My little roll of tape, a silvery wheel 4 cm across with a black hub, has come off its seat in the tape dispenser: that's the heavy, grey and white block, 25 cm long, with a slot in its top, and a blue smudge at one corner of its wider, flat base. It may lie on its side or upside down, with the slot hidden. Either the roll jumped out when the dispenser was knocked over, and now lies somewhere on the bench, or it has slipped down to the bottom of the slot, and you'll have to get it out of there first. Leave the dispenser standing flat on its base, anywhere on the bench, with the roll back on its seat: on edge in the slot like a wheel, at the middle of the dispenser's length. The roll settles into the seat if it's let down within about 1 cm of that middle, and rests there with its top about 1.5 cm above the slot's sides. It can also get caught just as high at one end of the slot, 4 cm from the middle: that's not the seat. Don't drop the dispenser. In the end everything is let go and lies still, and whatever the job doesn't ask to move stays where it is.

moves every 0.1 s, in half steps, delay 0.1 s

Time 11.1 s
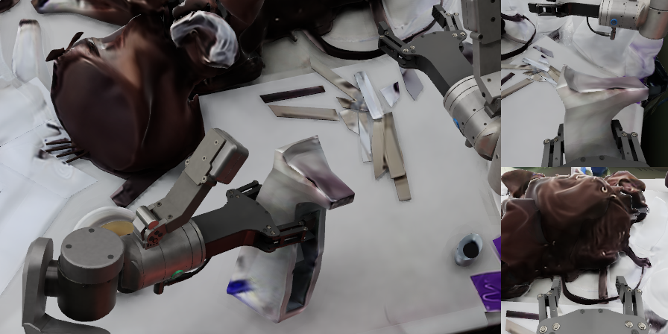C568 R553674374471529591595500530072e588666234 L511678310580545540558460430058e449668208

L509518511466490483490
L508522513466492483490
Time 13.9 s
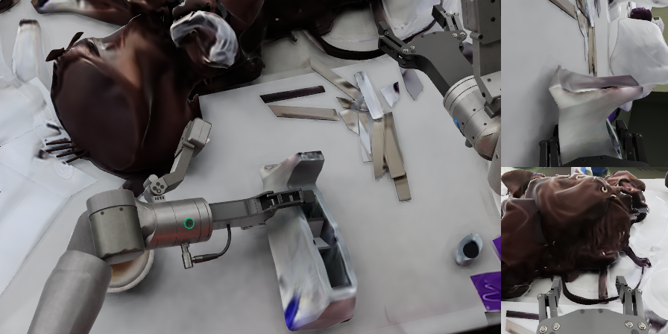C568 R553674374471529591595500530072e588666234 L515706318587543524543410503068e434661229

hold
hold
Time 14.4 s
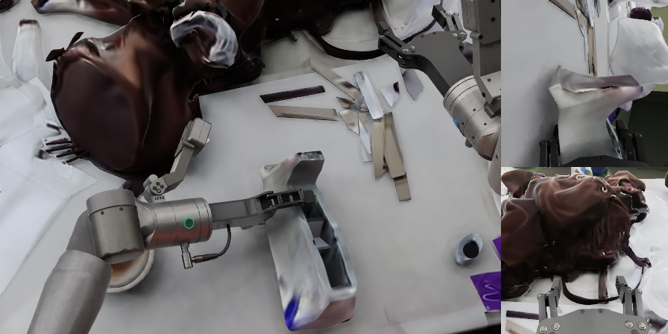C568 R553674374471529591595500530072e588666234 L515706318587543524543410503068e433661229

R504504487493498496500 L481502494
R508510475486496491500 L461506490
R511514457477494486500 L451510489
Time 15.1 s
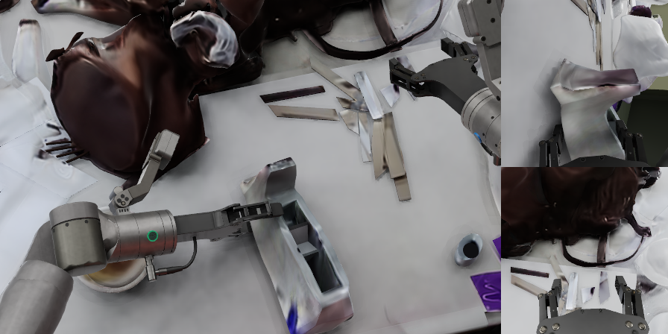C568 R557681360473557577593495537068e596664234 L501706313588542523543410503068e422655226

R510508455477494486500 L451446491
R506506466482494490500 L462452494e451458491
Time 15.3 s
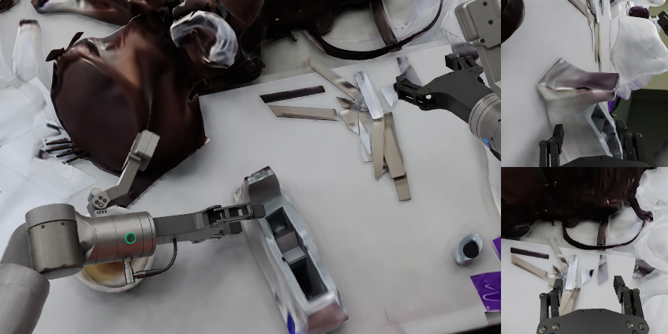C568 R559682355474565571592494539067e599663235 L496700312588541524542409503068e418651224

R507504471484494491500 L468454494e449452494
R508508467480494490500 L469448492
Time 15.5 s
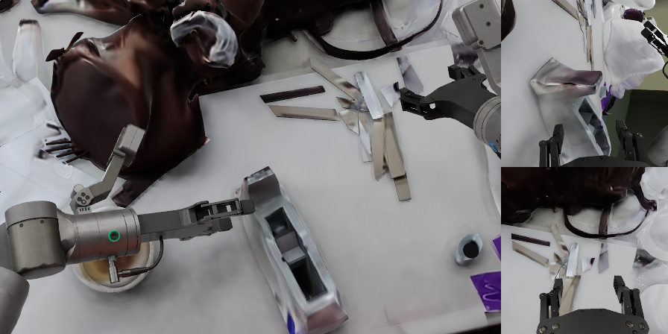C568 R559683351474570567591494541067e604661237 L493695311588541524542409503068e413647223

R513508466480496485500e643408560 L470436495
R519510473484496484500e614420551 L477460499
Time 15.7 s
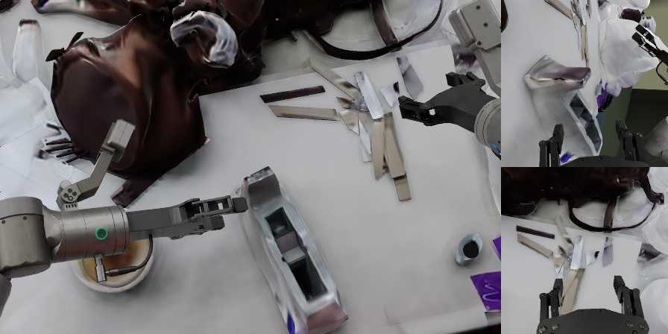C568 R558683350474573563590495543067e612656240 L491689310588541523542409503068e410644223

R527518454475494480500e612402558 L489488503e478472504
R530522445469492478500e597392564 L496502501e481474507
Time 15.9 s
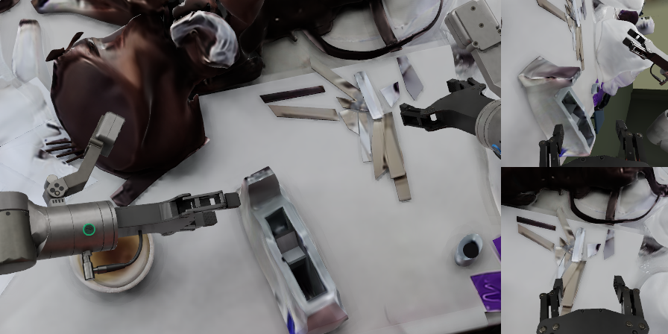C568 R560685345476579557589494545067e621649245 L490686311588541524542409503068e408641223

R529518440468492475500e577392568 L494506500
R531518443466492475500e554400567 L496504501
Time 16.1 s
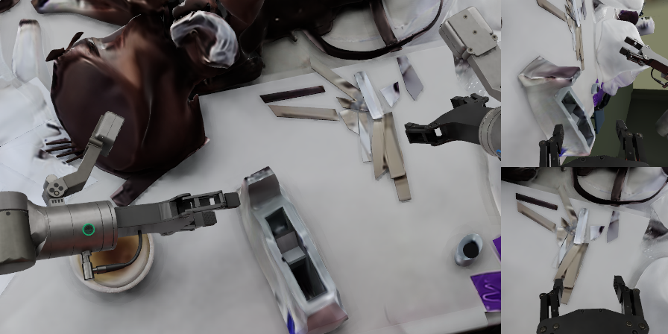C568 R561688338480587546588494548067e629639251 L490686310588542523542409503068e407640223

R527514448470492476500 L497504503
R525512453471492478500 L495506503
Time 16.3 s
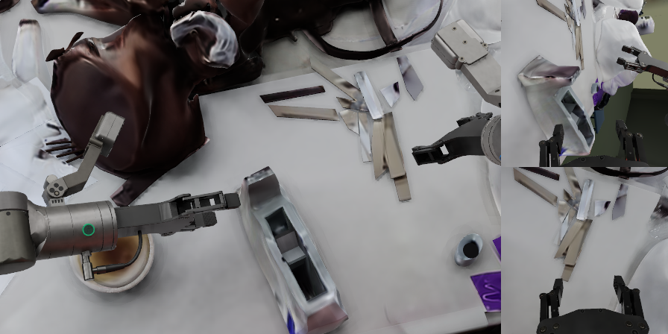C568 R564690332487593534586493551067e633631257 L490686310588542523543410503068e406639223

R520514450471490480500e512424554 L497504501e487482507
R525514453471492480500 Le487480508
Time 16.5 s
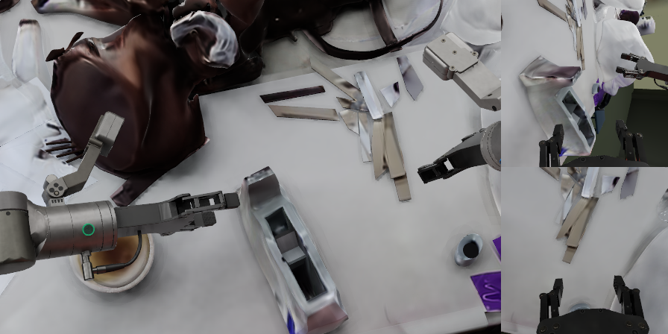C568 R565692325491597522583495555067e634624262 L490687311588542524543410503068e406638224

R525512455473492481500
R523512455473492481500
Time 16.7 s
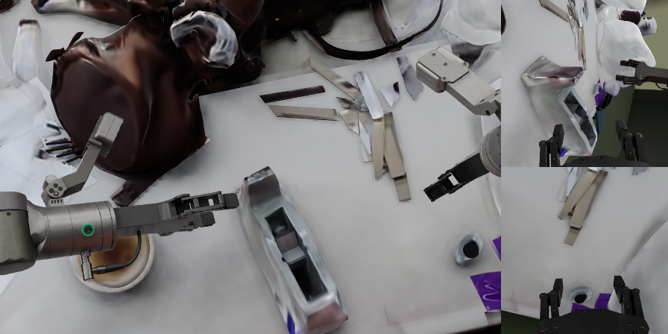C568 R567694320497599511582496558067e634617267 L489687311587543524543410503068e405637224

R518506476485496487500
R514504483487496488500
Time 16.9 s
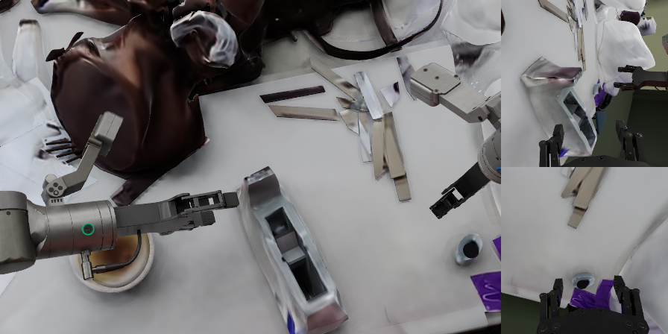C568 R569695316502600504580496560067e633613271 L490687311587543524543410503068e405637224

R512508470481494488500e484454537 Le489484507
R513508473483494488500e482450538 Le489482507
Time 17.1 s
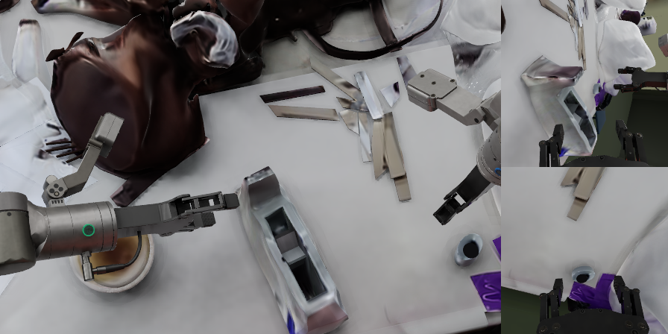C568 R570696312506600496579498561067e632609274 L490687311587542524543410503068e405636225

R510502488492498493500
R507502492494498494500
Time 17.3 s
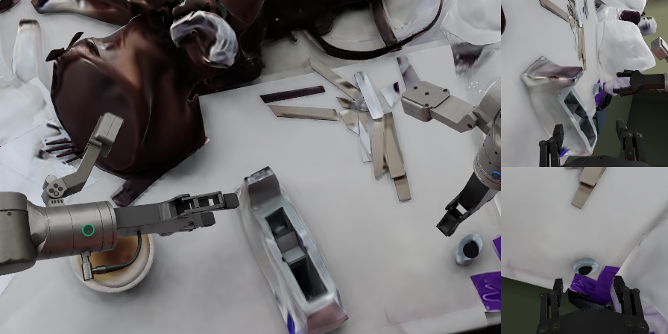C568 R571697310509599493578498562067e630606277 L489687311587543524543410503068e404636225

R505504485489498494500
R507504485489498494500e485474520
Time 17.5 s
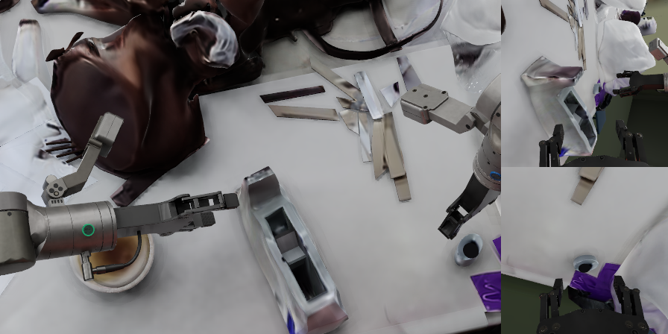C568 R571697308510599489578499563067e629604278 L489687311587543524543410503068e404635225

R507502490494498494500
R506502489494498494500
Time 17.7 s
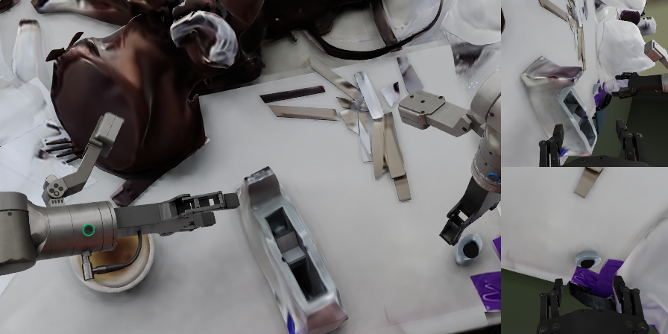C568 R572697307513598486577499563067e628602280 L490687311587542524543410503068e404635225

R504504489493498496500 Le492486506
R507502492493498496500 Le492486506
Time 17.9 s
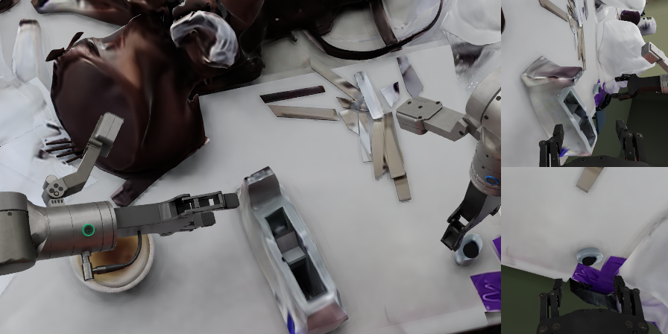C568 R572698306514598484577500564067e626599282 L490687311587542524543410503068e403634226

R504502493495498496500
hold
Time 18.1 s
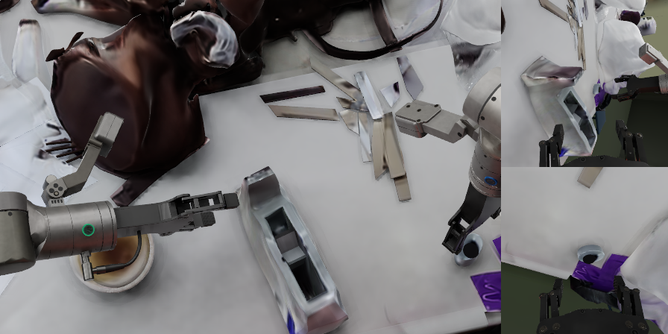C568 R573698304516597481576500565067e625598283 L489687311587542524543410503068e403634226

hold
hold
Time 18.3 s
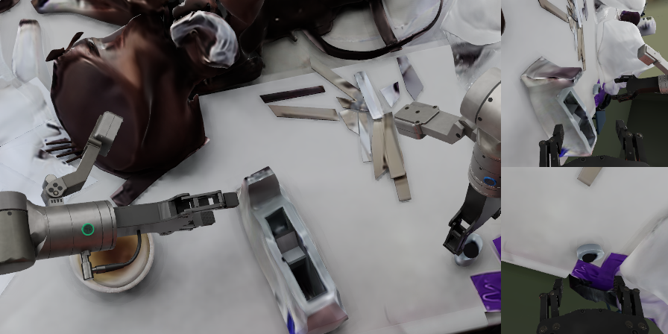C568 R573698305516597482576500565067e625597284 L489687311587542524543410503068e403634226

hold
hold
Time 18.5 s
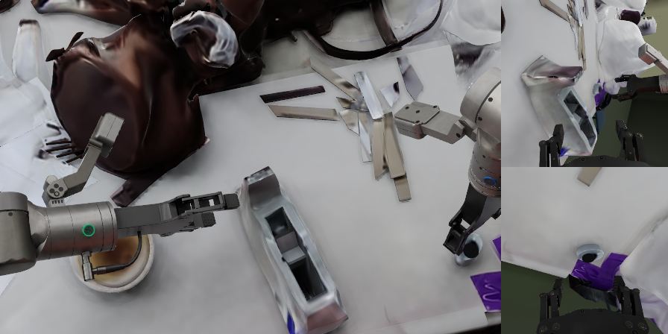C568 R573698305516597482576500565067e625597284 L490687310587543524543410503068e403634226

hold
R506522500497500497500
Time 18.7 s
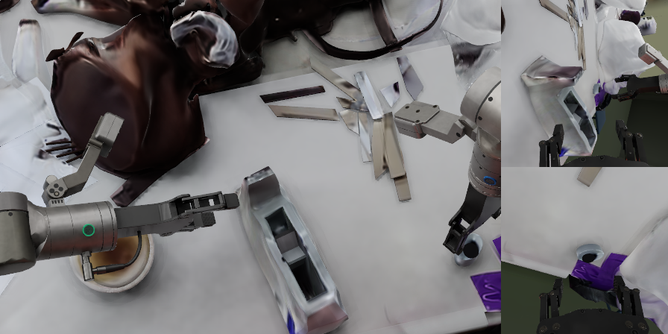C568 R573698305516597482576500565067e625598284 L490687311587542524543410503068e403634226

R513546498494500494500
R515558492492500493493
